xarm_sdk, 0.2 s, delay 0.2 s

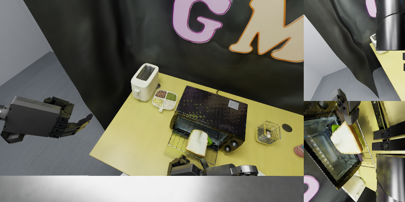R 216 -207 102, 85 -37 -36, -30 -92 23, 62, tips -106 -39 150, -134 -103 152, -113 -124 153, -51 -80 41, -34 -101 42. L 354 402 364, 90 29 -33, 29 -96 -4, 163, tips -105 6 160, -199 182 118, -177 207 118, -47 84 40, -29 104 40. Base. Camera 36 0 850, 59 0 -81, 0 -100 0
right.set_servo_cartesian([216.1, -206.8, 101.5, 147.3, -64.5, 11.9])
right.set_gripper_position(328)
right.move_thumb(-106.2, -39.2, 150.5)
right.move_index(-133.9, -103.2, 151.6)
right.move_middle(-112.7, -124.2, 153.3)
right.move_ring(-51.5, -79.9, 41.1)
right.move_little(-34.3, -101.0, 42.4)
left.set_servo_cartesian([354.2, 401.8, 363.8, -173.3, -70.8, 10.7])
left.set_gripper_position(825)
left.move_thumb(-105.1, 6.2, 160.1)
left.move_index(-199.1, 182.1, 118.1)
left.move_middle(-177.4, 207.2, 118.4)
left.move_ring(-47.0, 83.9, 40.1)
left.move_little(-28.7, 103.7, 40.4)
base.move(0.0, 0.0, 0.0)

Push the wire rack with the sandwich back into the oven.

right.set_servo_cartesian([219.3, -208.4, 102.0, 146.8, -64.9, 12.0])
right.set_gripper_position(313)
right.move_thumb(-106.1, -38.5, 150.8)
right.move_ring(-51.7, -80.1, 40.7)
right.move_little(-34.6, -101.2, 41.5)
left.set_servo_cartesian([354.4, 401.9, 363.9, -173.5, -70.9, 10.7])
left.set_gripper_position(821)
left.move_thumb(-105.0, 5.9, 160.2)
left.move_little(-28.9, 103.8, 39.9)
